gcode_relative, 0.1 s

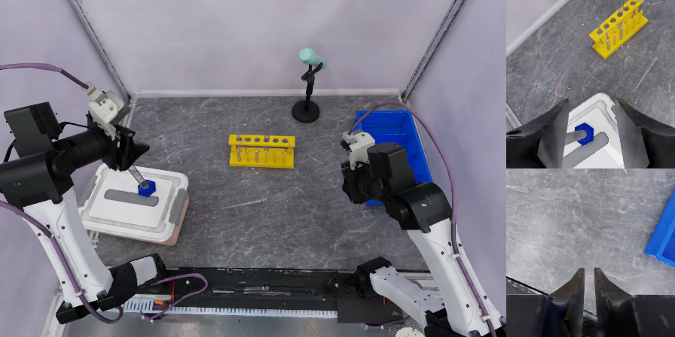R 201 -216 266, 64 30 -71, 42 -91 0, 11. L 223 264 435, 72 -55 -42, -66 -74 -17, 43. Camera -154 -13 967, 50 4 -87, 3 -100 -4

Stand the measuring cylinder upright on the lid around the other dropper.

T1 G91 G1 X0.0 Y0.0 Z0.0 A0.0 B0.0 C0.0 S11.2
T2 G91 G1 X4.2 Y-7.0 Z-2.8 A-0.1 B1.4 C-1.4 S43.3
